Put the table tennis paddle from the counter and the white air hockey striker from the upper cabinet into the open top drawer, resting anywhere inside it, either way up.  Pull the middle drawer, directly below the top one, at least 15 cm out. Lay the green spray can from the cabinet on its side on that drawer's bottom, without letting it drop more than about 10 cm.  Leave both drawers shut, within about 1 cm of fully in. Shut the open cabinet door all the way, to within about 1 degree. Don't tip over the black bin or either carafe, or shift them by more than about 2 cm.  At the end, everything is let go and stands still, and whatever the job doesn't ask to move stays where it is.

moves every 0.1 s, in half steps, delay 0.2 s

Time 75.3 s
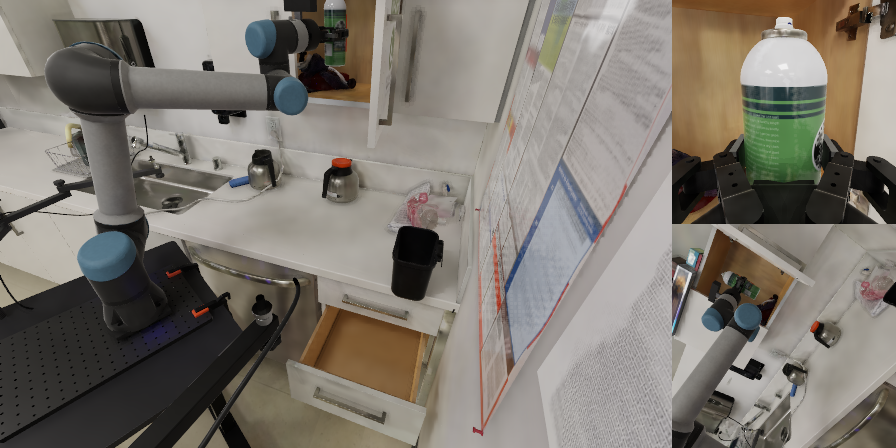C535 R501515520561501579579500439060

R503504501
R503504501
R503504501
R503504501
R503504501
R503504501
R503504501
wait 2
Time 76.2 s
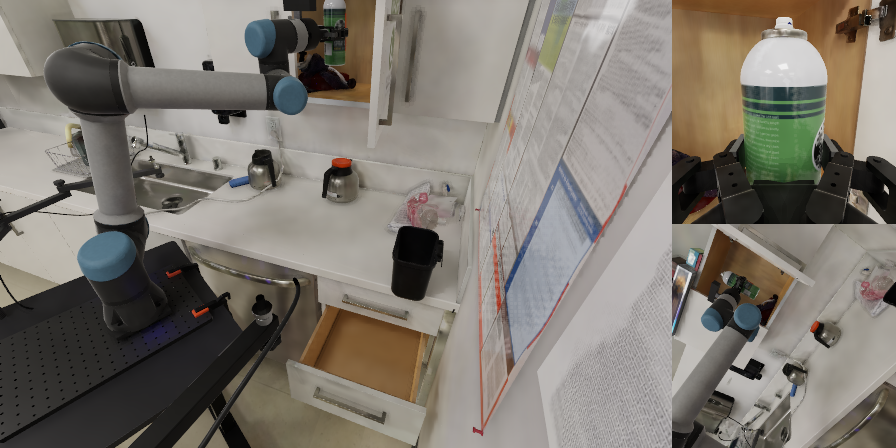C535 R501515520561500579579500439060

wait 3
R504506492498502501490
R513530472494506502490
R529566439486512507490
R543610395476518511490
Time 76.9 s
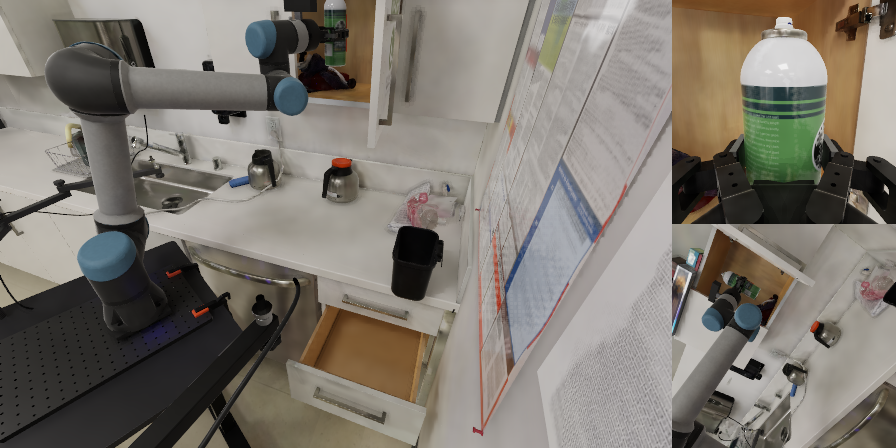C535 R501515520561501579579500439060

R552656349468524518490
R550700308459528523490
R535666338467522520490
R522694313464524524490
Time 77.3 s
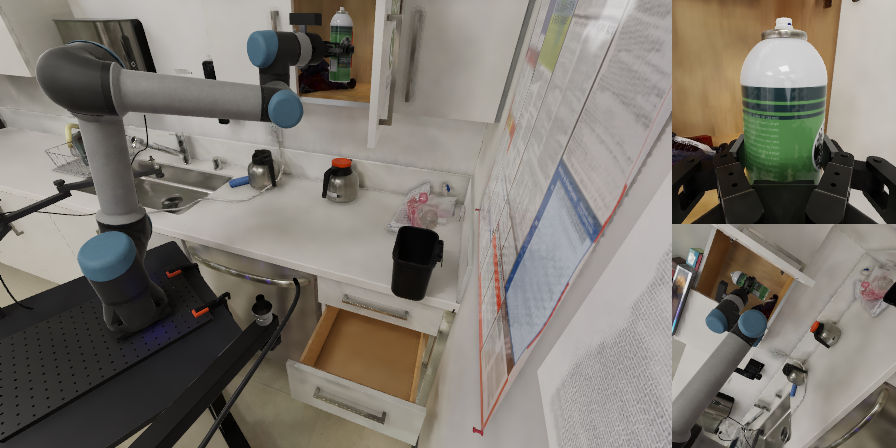C535 R506528509566510574575498434060

R499722292461524529490
R493680333468520524490
R469714309467520531490
R471658360475514524490
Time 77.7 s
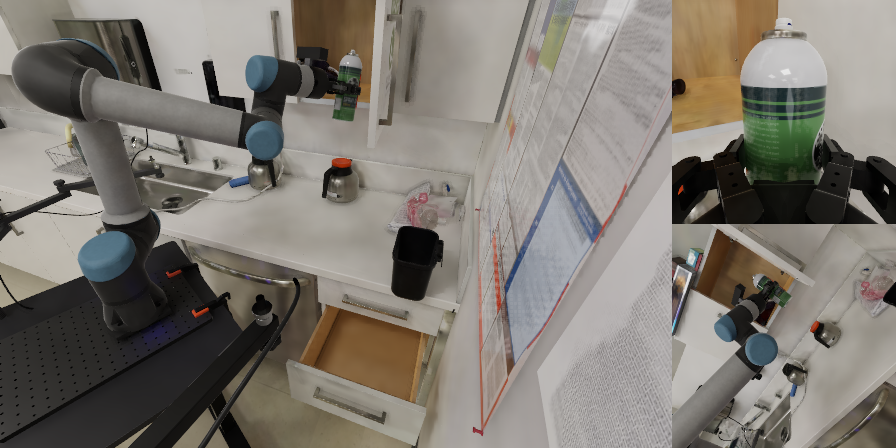C535 R510552487571528564568494427060

R445694335472516529490
R416726320471516536490
R424686353477512530490
R397712346477512536490
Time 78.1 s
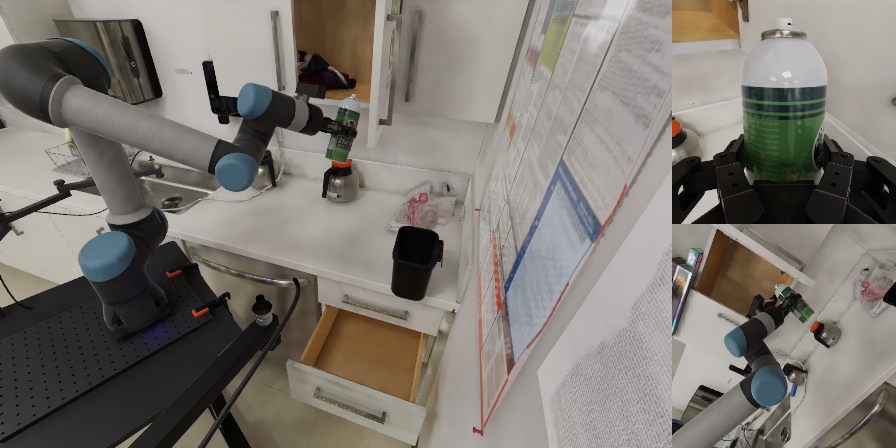C535 R507575467572544554563492423060

R418654391484508527490
R393674388484508531490
R373686391484508533490
R355696393487508534490
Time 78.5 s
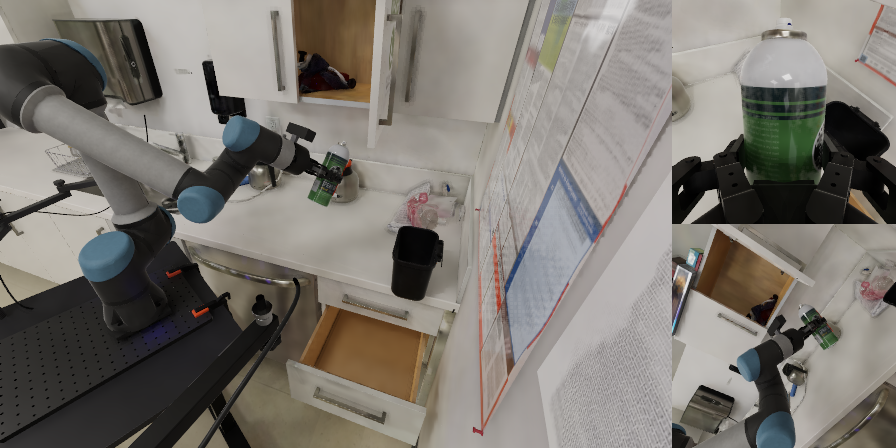C535 R497599448567559545560493420060

R382654419491506527490
R384642433492504526490
R399616451496504523490
R418592466496502518490
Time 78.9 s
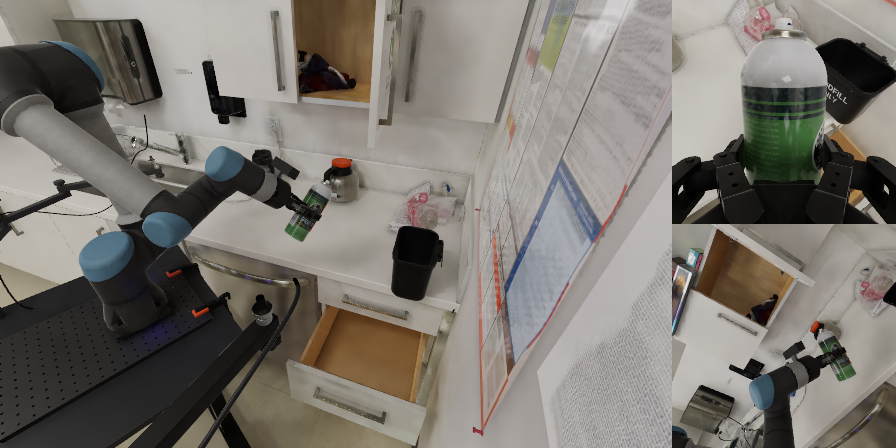C535 R482621436560570540558496419060

R441562479498502511490
R464536488498500507490
R481518494
R490508497
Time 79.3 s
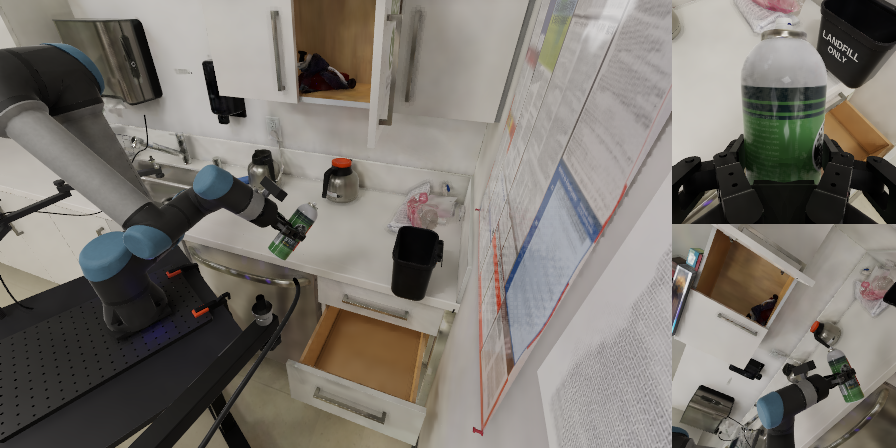C535 R472633431554575538558499418060

R495504498
hold
hold
hold
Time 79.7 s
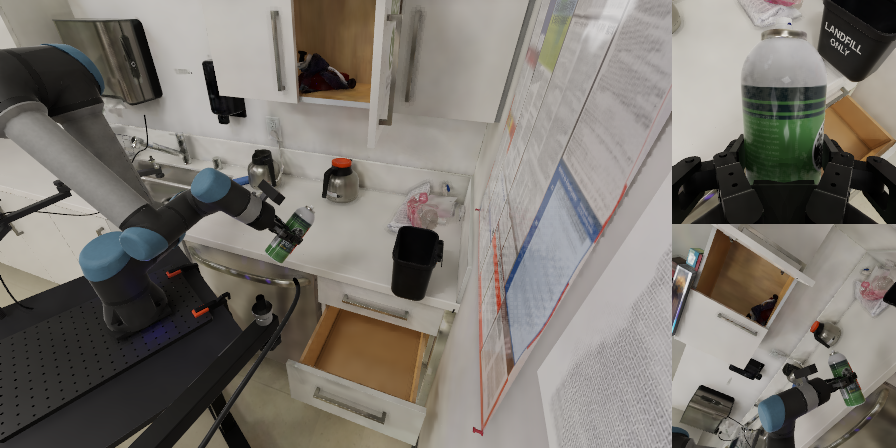C535 R470635431554576538558500418060

hold
R504500501501502502490
R517504494501504504490
R536510487503508509490
R560520476503514514490
R586532467505518519490
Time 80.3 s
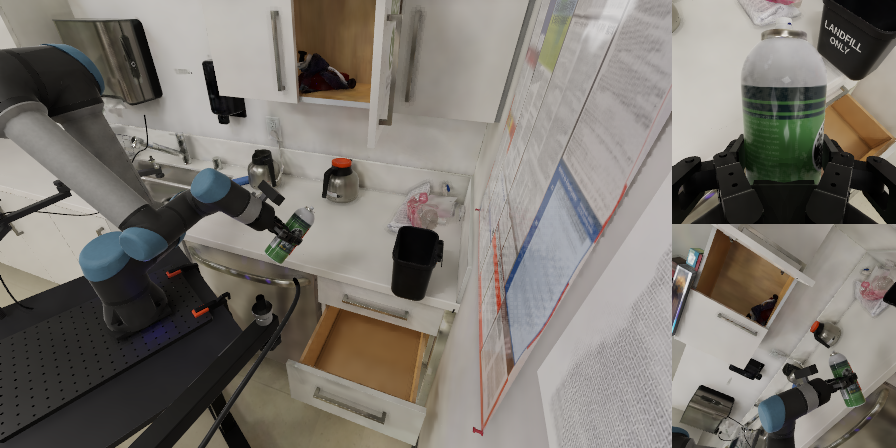C535 R470635430553576537557500418060

R610550458505524526490
R633570450505528532490
R652596445505534537490
R666624442504538541490
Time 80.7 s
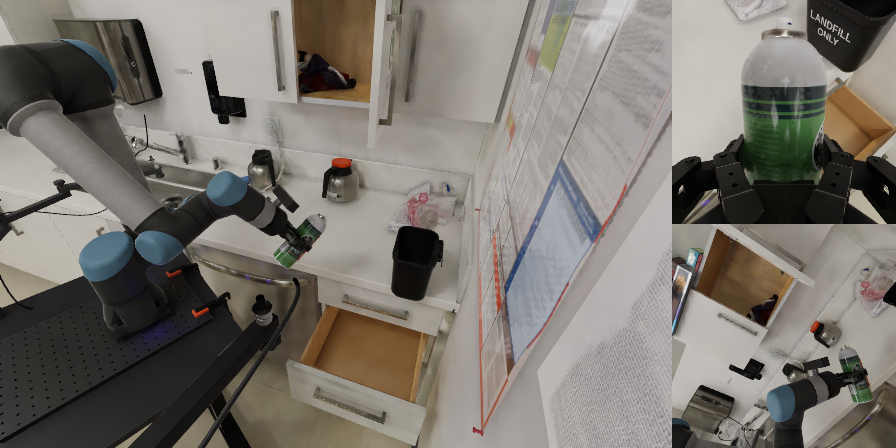C535 R479639427550579535551506414060

R676658441503542544490
R679692442501544544490
R636658457500534534490
R631684461498536535490
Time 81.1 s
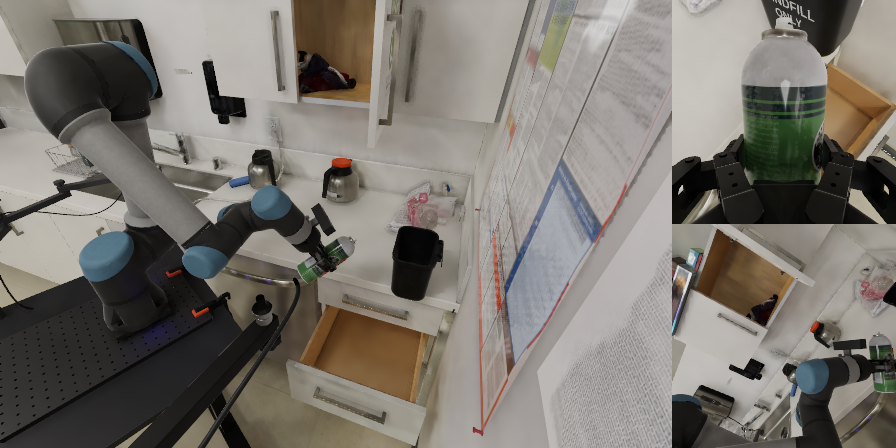C535 R498652420541586530536516408060

R626712465496538536490
R597674475495530527490
R597710475494534530490
R588742479492538531490
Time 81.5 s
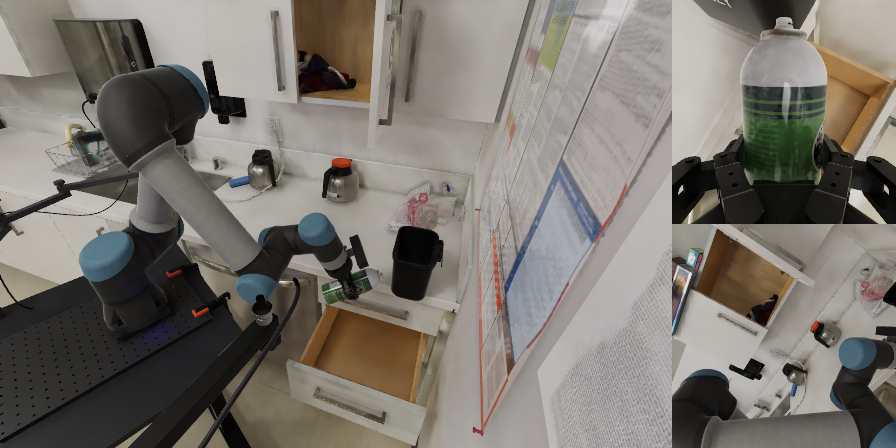C535 R514674414531592524518519404060

R567698484492530526490
R561732486491534527490
R547756489489534527490
R534708494491528522490
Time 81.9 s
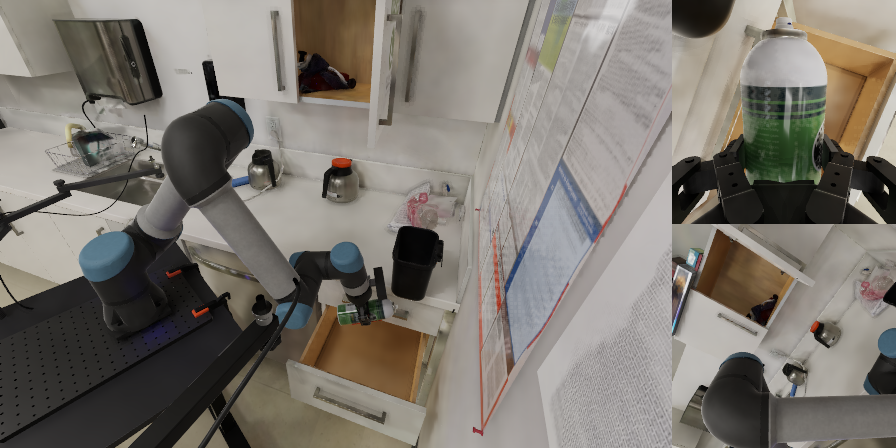C535 R525699411522596518502518402060

R522732496489530523490
R508746497487530524490
R494764500485532524490
R492710501488526519490
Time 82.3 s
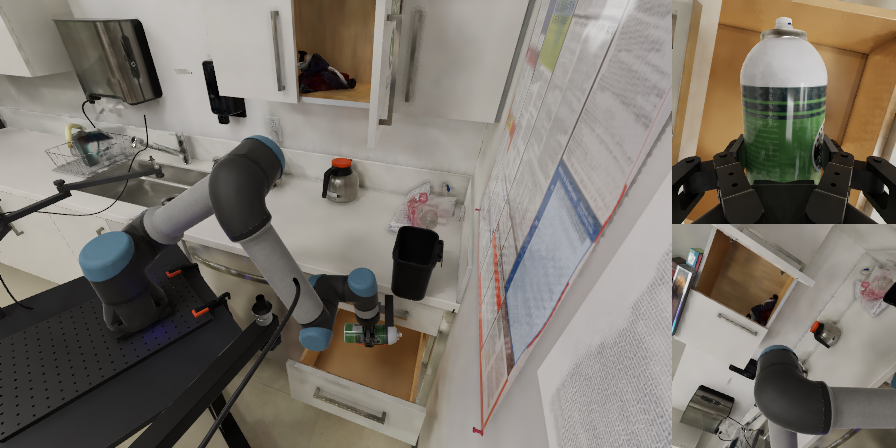C535 R529726410514598512487514402060

R480706503487524517490
R472692504488522515490
R467682503488520515490
R465660504490518512490
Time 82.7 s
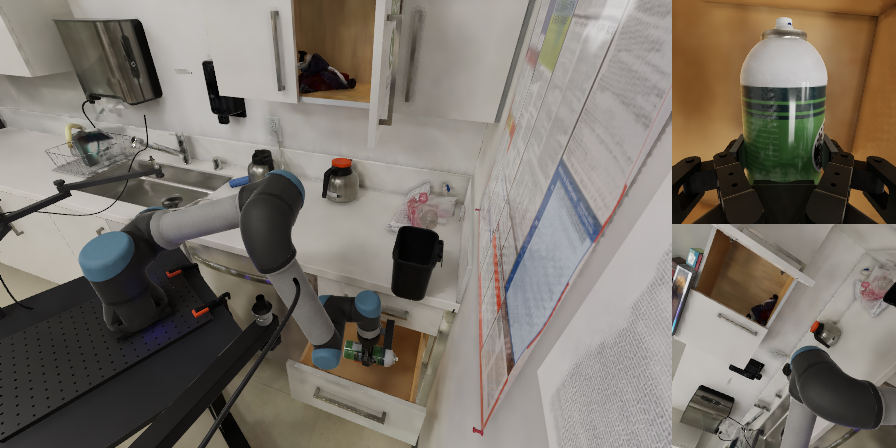C535 R528753410506600506475507403060

R472624504491514510490
R480584503494510506490
R488550502497506503490
R492528503
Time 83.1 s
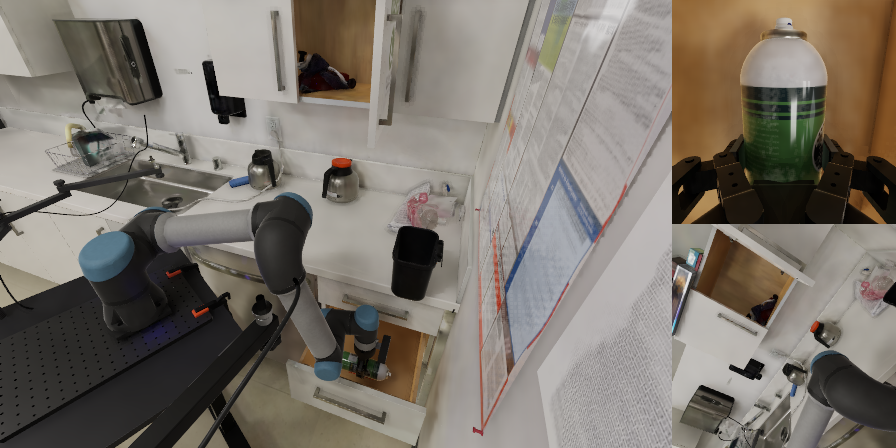C535 R525772410501600501468502405060

R496516501
R499510503
R499508503
R501506502
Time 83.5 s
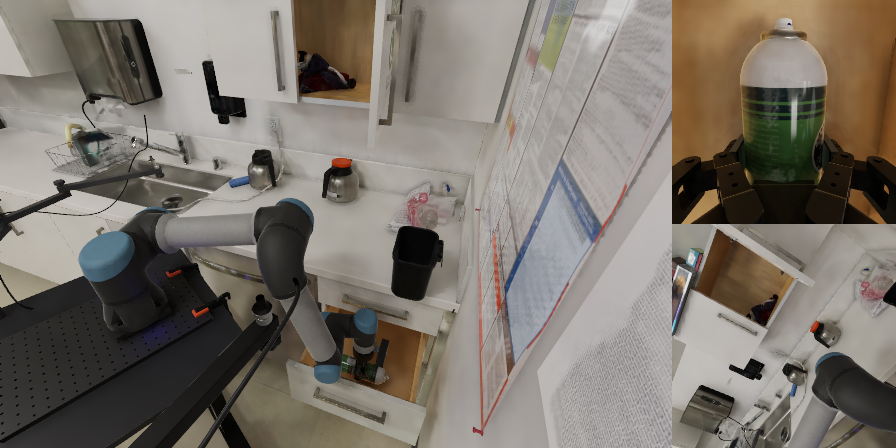C535 R524776410500600501466500406060

hold
hold
hold
hold
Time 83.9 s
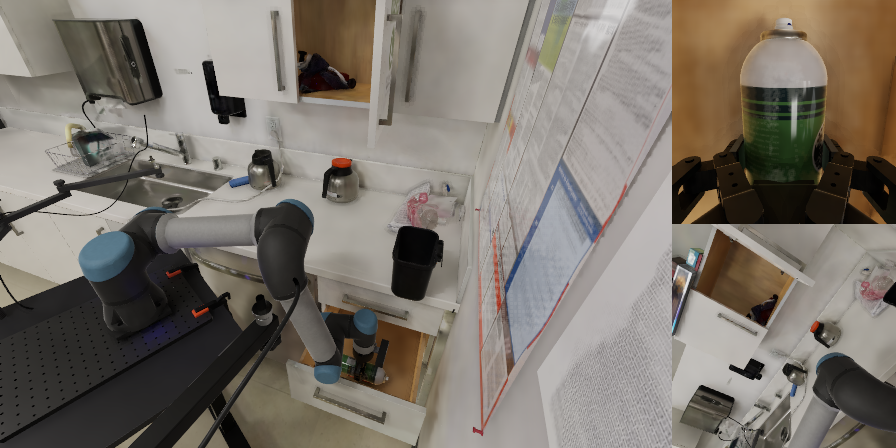C535 R524777410500600500466500406060

R500504500
R500510500
R500510500500500500525
R500508500500500500525
R500504500500500500525
R499502498500500500525
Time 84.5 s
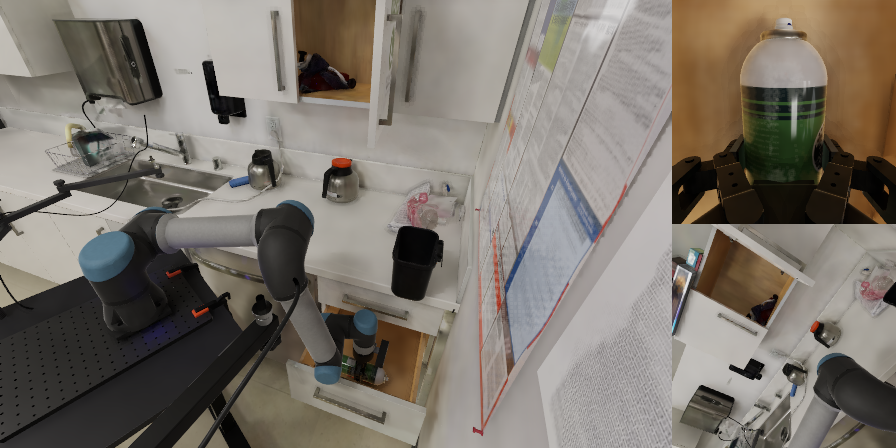C535 R524778410500600500466500406060

R497500499500500500521
R497500499500500500506
hold
hold
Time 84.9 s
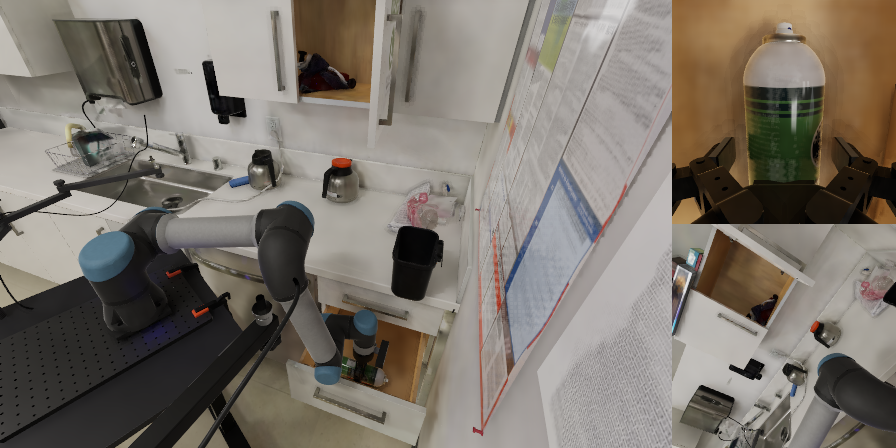C535 R524778410500600500466500406084

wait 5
R502456499
R502414499
R501370497502500499460
R502342495506498498460
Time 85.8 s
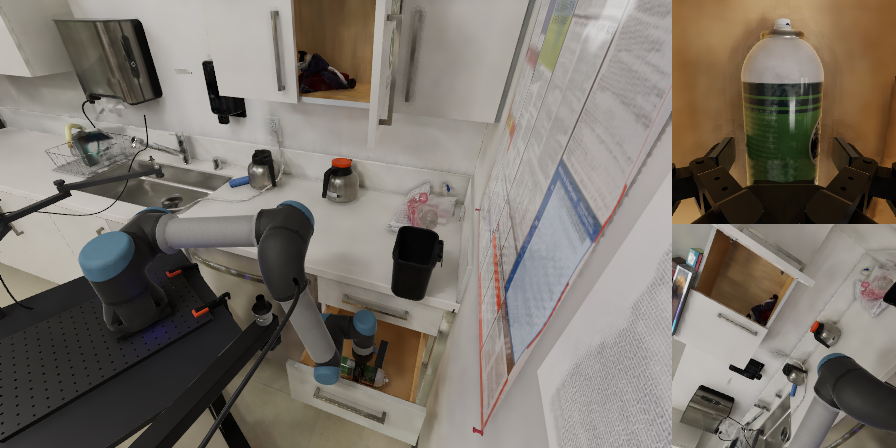C535 R523778410500600500466500406085

R500324487514498497460
R500360487511498496490
R496354482518498496460
R492354465527498492460
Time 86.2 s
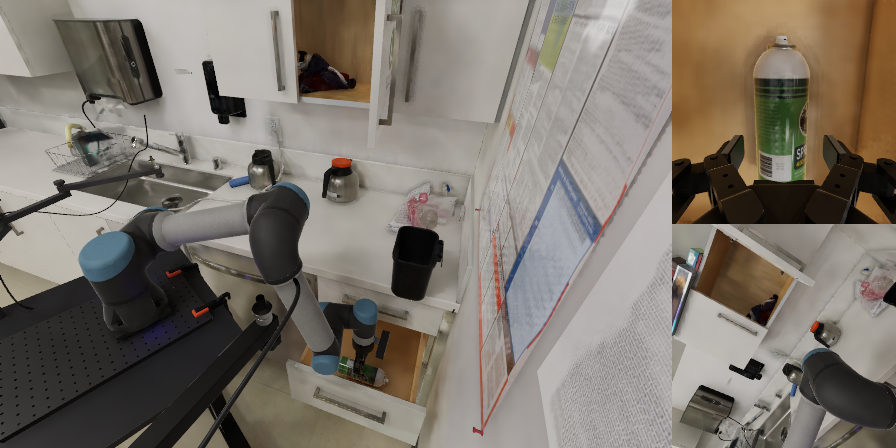C535 R523761410500600502466502406062

R487344445537498491460
R480342420547498487460
R484378431539498490468
R479382418545498488483
